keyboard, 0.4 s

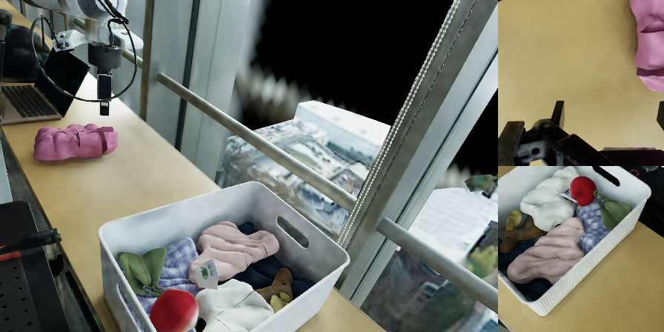R -308 355 787, 1 100 -5, -37 5 93, 88. Camera 554, 11 48 87, 97 -22 0

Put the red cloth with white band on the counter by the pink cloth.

> d33 s48 e2
